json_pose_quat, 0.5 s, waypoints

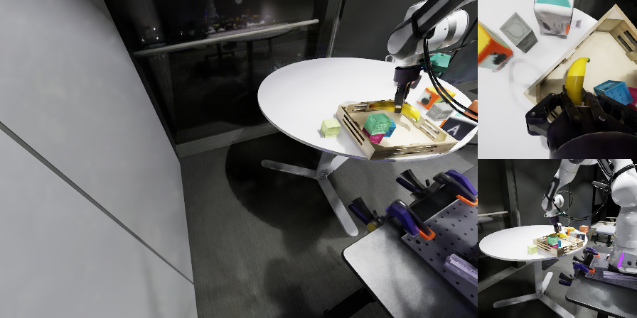R 499 -316 66, -26 -7 -96, -39 92 4, 33. Camera 139 544 543, 65 -24 -72, -43 -90 -8
{"arm": {"position": [0.499, -0.316, 0.066], "rotation": [0.134, 0.200, -0.970, 0.008], "gripper": 0.033}}

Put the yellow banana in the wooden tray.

{"arm": {"position": [0.500, -0.317, 0.029], "rotation": [0.132, 0.191, -0.972, 0.020], "gripper": 0.000}}
